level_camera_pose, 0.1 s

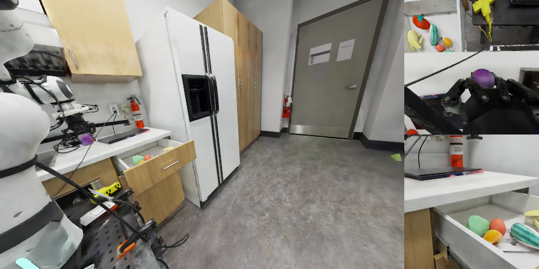R -703 159 657, 13 99 1, -68 10 -72, 54. Camera 449, -4 30 95, 99 13 0
R324540414513599501432510428054

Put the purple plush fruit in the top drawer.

R332532402515599501431510428014
